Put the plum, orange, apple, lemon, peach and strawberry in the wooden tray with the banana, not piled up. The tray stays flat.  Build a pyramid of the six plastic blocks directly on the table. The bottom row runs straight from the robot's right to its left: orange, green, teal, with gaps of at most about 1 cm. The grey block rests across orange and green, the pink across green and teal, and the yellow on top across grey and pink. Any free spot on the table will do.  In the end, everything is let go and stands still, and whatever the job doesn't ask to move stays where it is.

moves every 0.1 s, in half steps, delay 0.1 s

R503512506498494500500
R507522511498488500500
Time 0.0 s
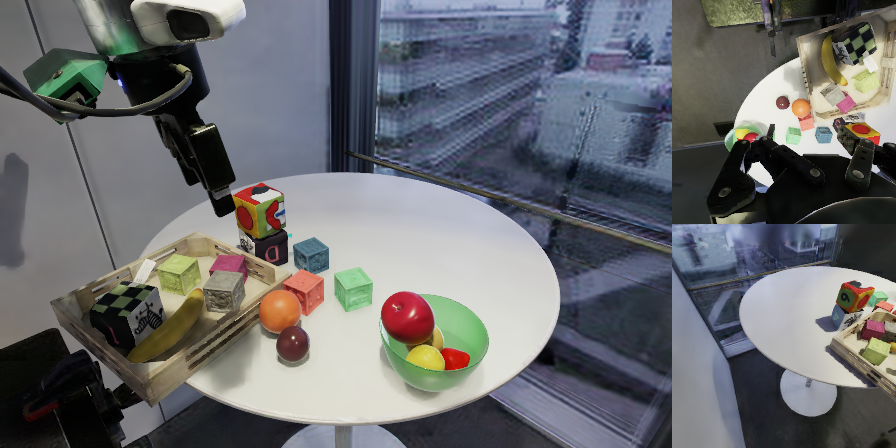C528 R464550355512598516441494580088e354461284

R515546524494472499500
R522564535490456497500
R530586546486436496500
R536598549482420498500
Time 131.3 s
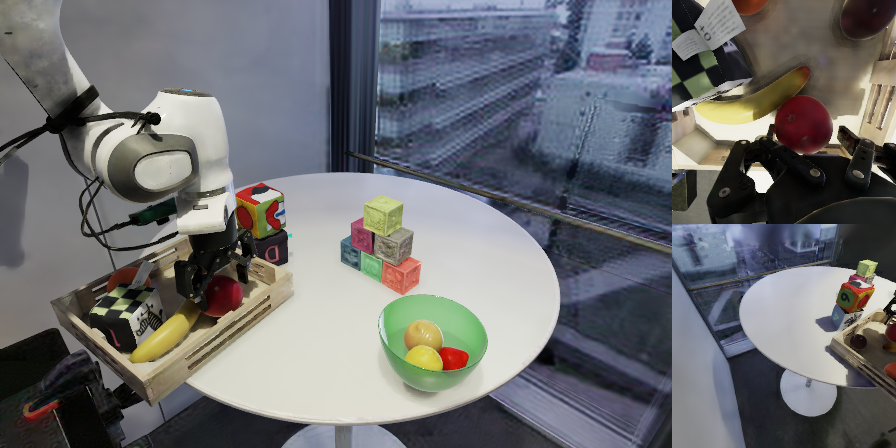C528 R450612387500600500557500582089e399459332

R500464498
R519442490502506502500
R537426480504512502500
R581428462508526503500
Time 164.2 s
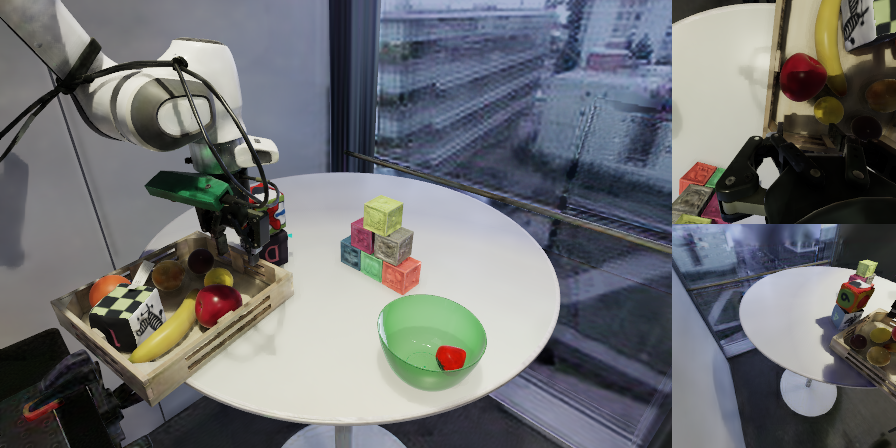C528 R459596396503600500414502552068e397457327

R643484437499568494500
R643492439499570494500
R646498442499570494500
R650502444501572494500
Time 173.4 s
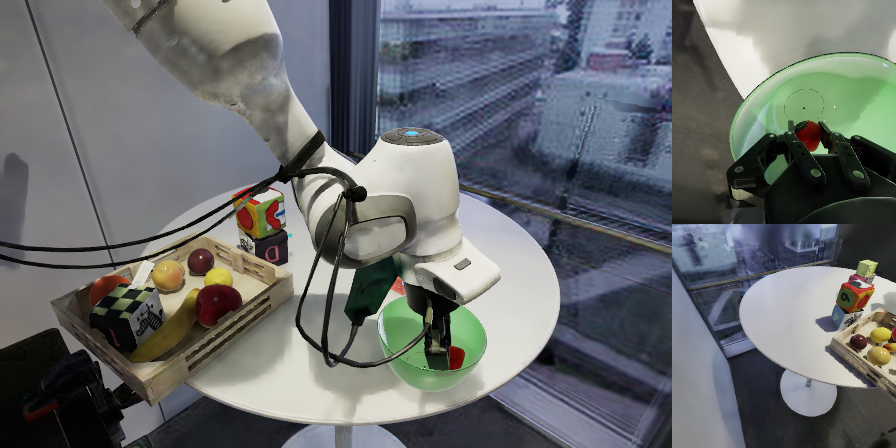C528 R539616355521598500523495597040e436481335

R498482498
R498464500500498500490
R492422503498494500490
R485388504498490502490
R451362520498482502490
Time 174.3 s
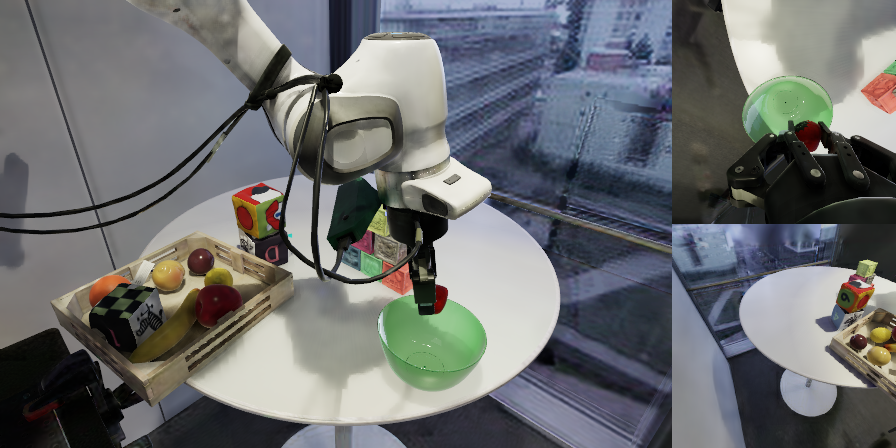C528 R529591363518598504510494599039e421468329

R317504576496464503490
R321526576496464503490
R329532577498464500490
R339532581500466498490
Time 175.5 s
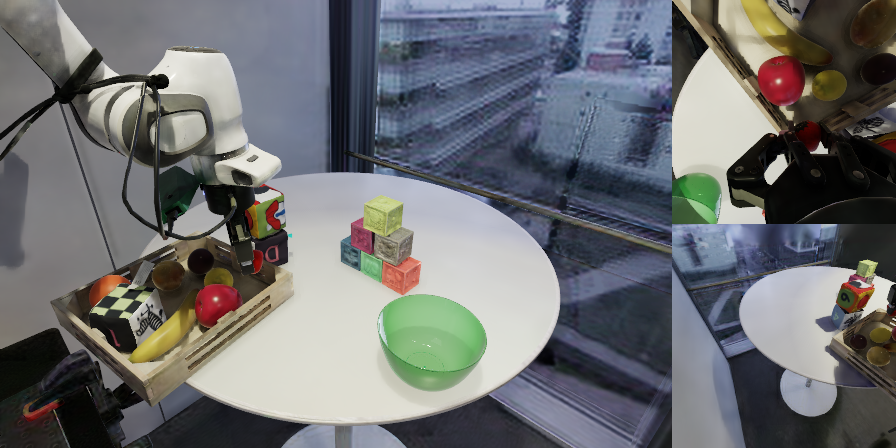C528 R459599395506600506466496594039e397457326

R504496517503502492490
R510496515505504493490
R512494514505504493490
R512496514505504493490
R512496514505504493490
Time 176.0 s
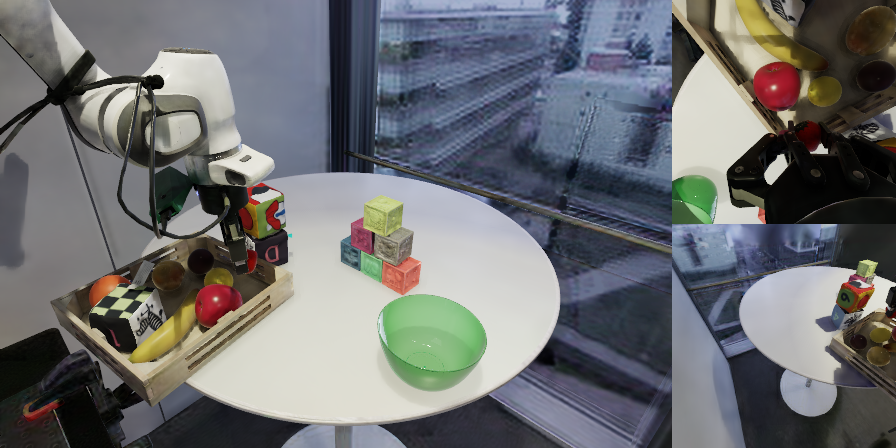C528 R457599396506600506465496594039e396457326

R509496511503504494490
R505498507
R503500504
hold
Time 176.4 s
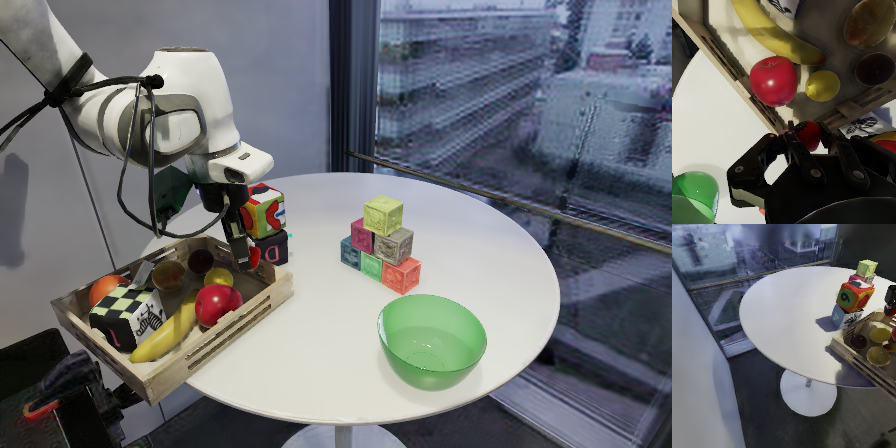C528 R459599397509599508467496594039e396457326

hold
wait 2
R502516502500498500490
R500530502500496500490
R500550504500492500490
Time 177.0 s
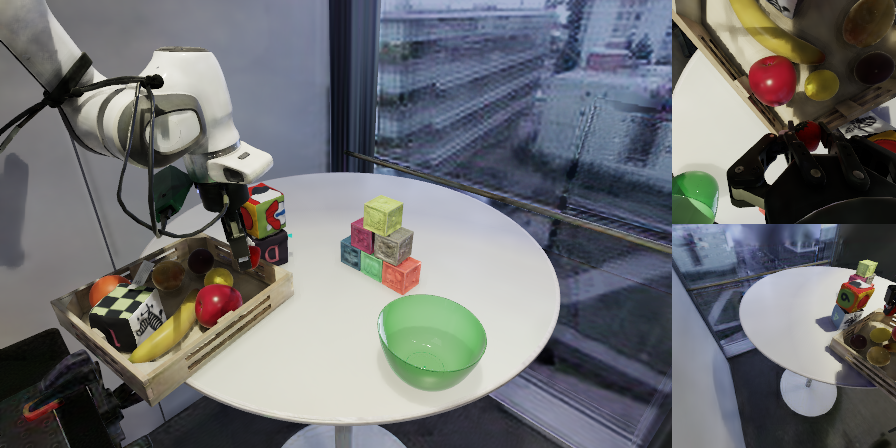C528 R458599398509599508467495594039e396457327

R500568504498488500490
R501572506498488500490
R505570507498488500490
R507558507498490500490
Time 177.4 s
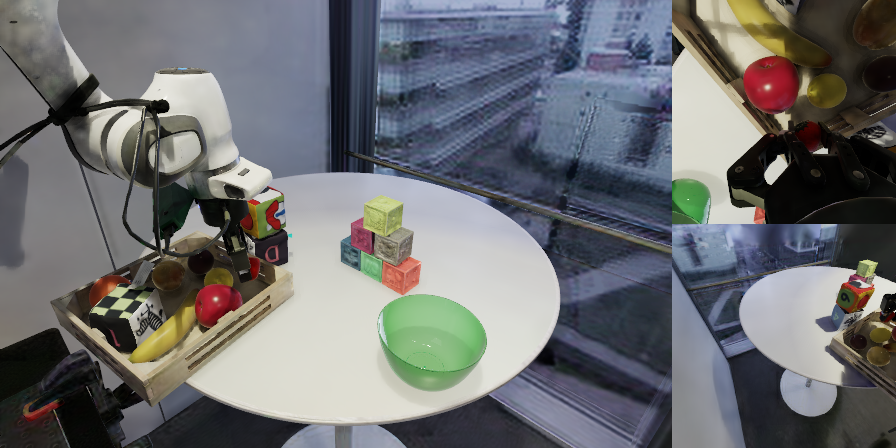C528 R458605398509599509464495593039e399459331

R509546507498490500490
R511534509498492500490
R513526510498494500490
R515520512
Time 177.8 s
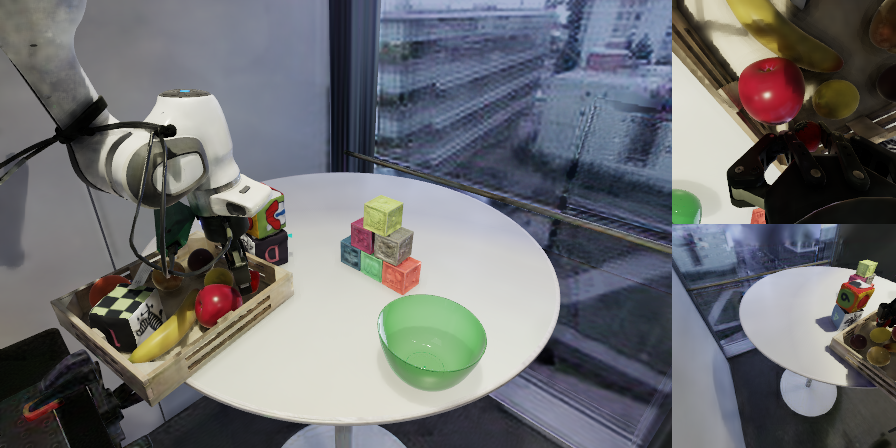C528 R457613398509599508462496592039e403462335

R515518510
R513514510
R513512508
R513510508
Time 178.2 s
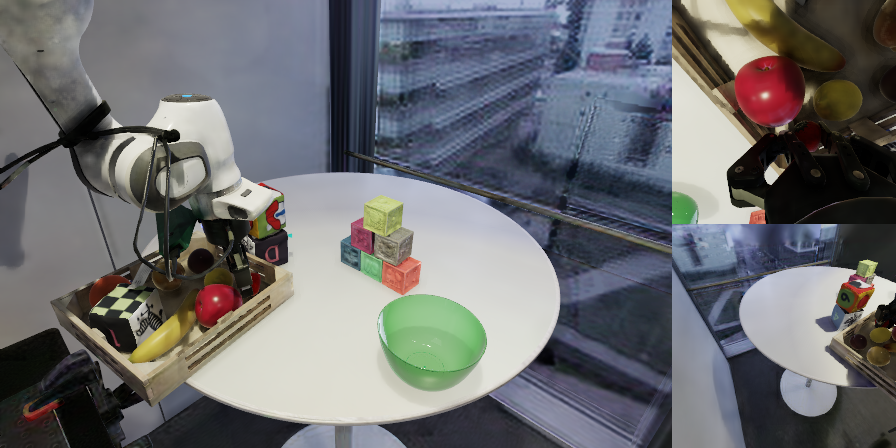C528 R457614398509599508461496592039e404463337

R513508508
R513508508
R513508506
R511508505
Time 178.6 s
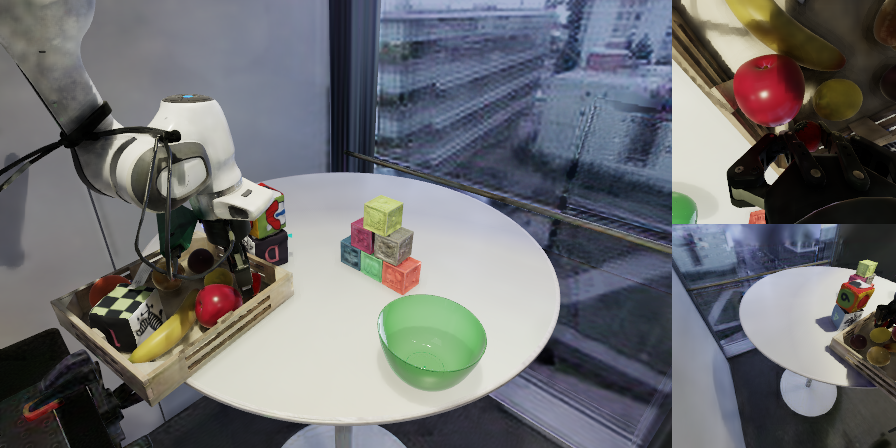C528 R458614399509599508461496592039e404463337

R508506503
R504504502
hold
hold
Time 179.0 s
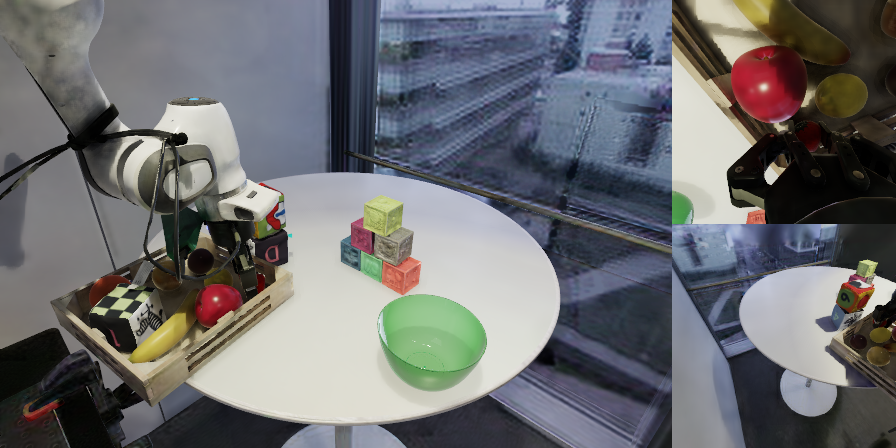C528 R459615399509599508460497592039e405464338

hold
R498498498
R498498498
R498498498
R498498498
R498498498
R498498498
R498498498500500500514
R498498498500500500514
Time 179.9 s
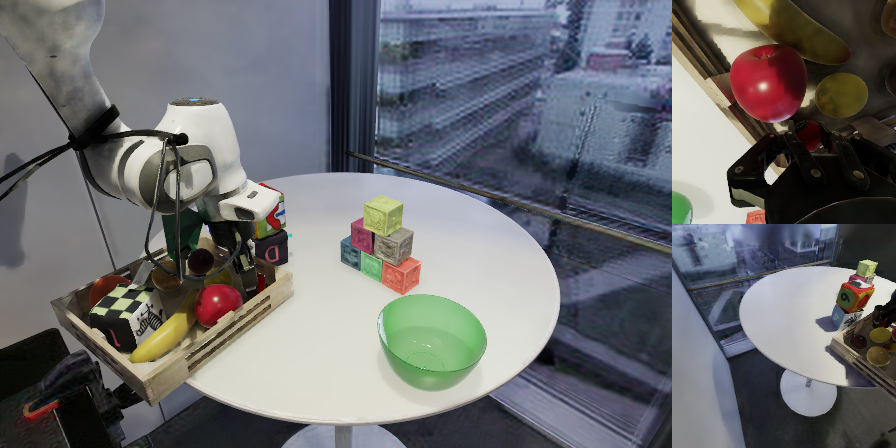C528 R459615399509599508460497591039e406464339

R496498498500500500514
R496498498500500500508
R496498498
R498498498
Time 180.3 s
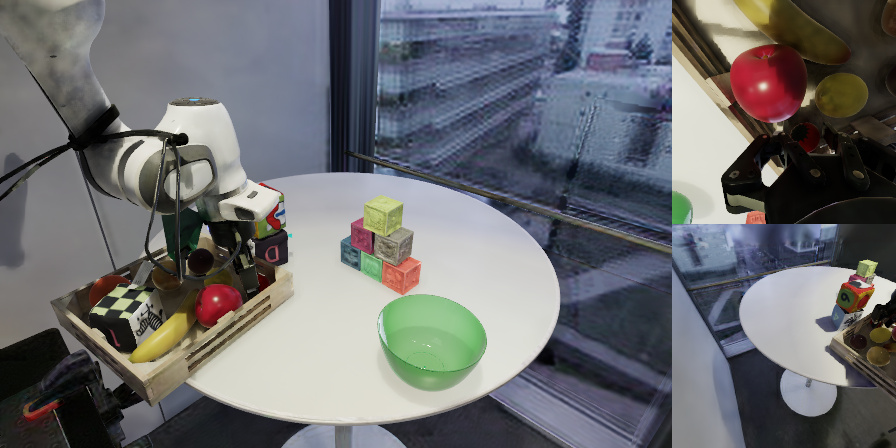C528 R459615399509599508460497591053e406464339

R498498498
R498498498
R498498498
R496498498
R496498498
R496484498
R497468496
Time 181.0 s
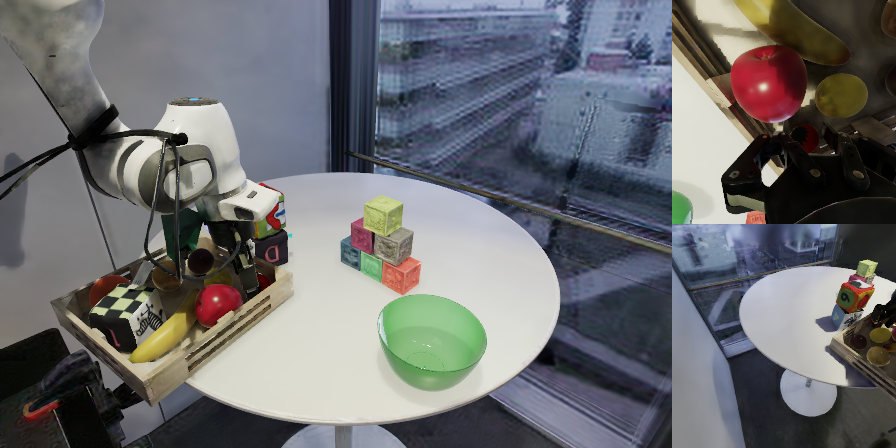C528 R459615399510599508460497591053e405464338

R493434493
R489406489
R484366484
R480338481
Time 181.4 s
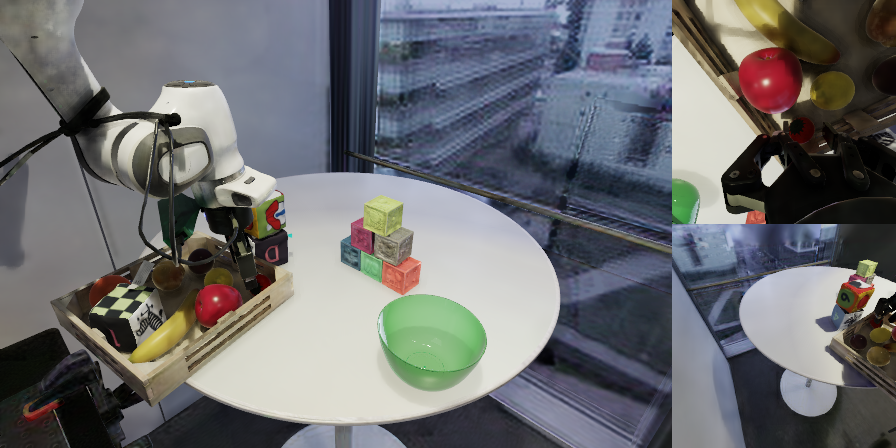C528 R459607399510599508460497591053e401460332

R477322475497500506500
R477318471493500511500
R482334469490500515500
R491350473488500515500
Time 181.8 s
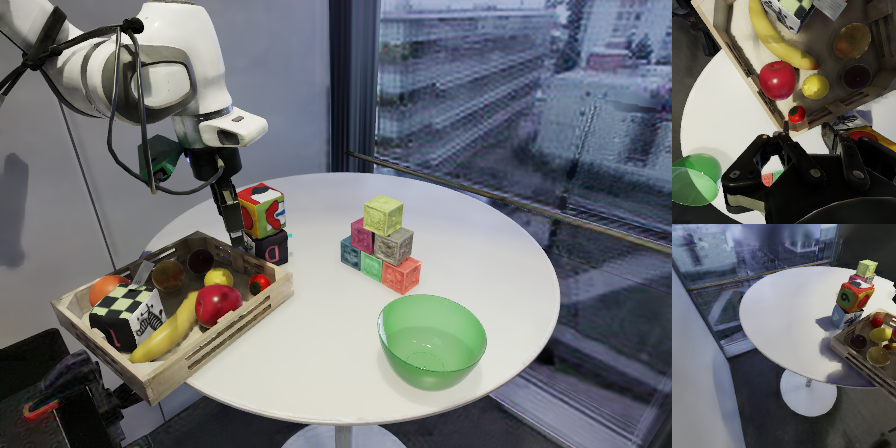C528 R456583396507600505460498592053e388454316

R501380480491500511500
R506406485493500509500
R509436491495500505500
R511456495496500503500
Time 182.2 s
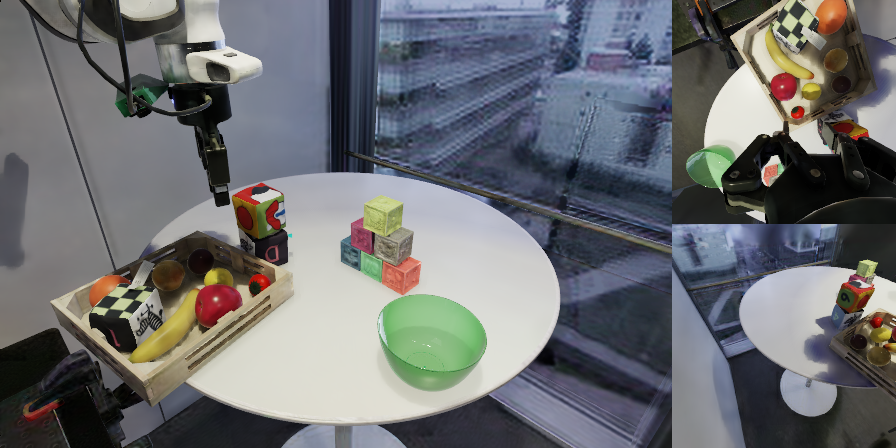C528 R454564392501600502460499592053e380453306

R512476500
R514486502
R516494504
R516494504
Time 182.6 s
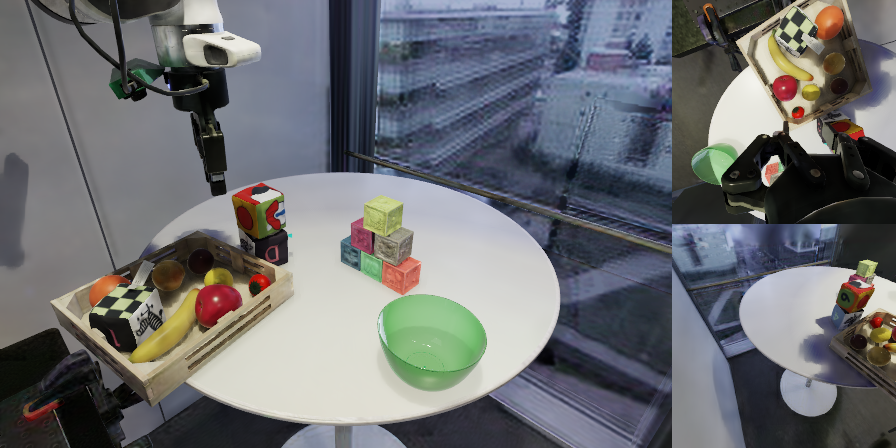C528 R453560391501600501459499591053e379453304

R516494504
R516494504
R516496504
R514500504
